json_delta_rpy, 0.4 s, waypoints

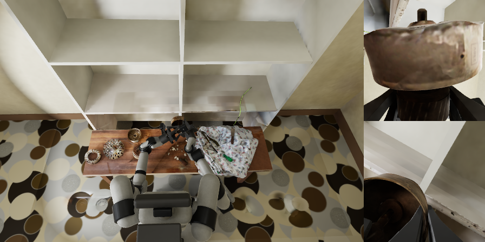R 540 -101 234, 96 27 1, 24 -87 43, 6. L 488 -69 214, 39 -87 30, 9 36 93, 51. Camera -121 -45 1342, 51 -3 -86, -4 -100 1

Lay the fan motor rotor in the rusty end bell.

{"right": {"position": {"x": -3.9, "y": 1.2, "z": -2.2}, "rotation": {"roll": -0.3, "pitch": -3.3, "yaw": -1.1}, "grip": 0.00}, "left": {"position": {"x": -0.5, "y": 0.8, "z": 0.3}, "rotation": {"roll": 0.0, "pitch": -0.4, "yaw": 0.1}, "grip": 0.11}}
